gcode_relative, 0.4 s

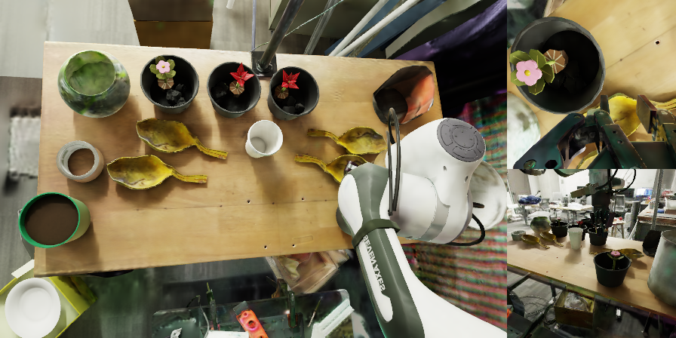R 514 -193 164, -10 -12 -99, 51 85 -15, 30. Camera 444 211 842, 16 -21 -97, -2 -98 21

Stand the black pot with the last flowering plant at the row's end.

G91 G1 X-12.3 Y-4.2 Z1.8 A-0.6 B0.6 C0.5 S30.1
